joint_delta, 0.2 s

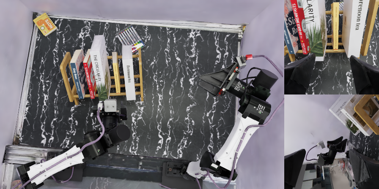R joints -21 108 124 -67 -77 37, 388 -270 408, 48 86 -18, -5 -18 -98, 90. L joints -60 84 79 -40 -57 -40, 289 66 266, 92 10 -38, 10 -99 -2, 72. Camera 212 -69 1231, 13 1 -99, 8 -100 0

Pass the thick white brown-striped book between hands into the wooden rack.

R500500500500500500501 L496486505464481477501
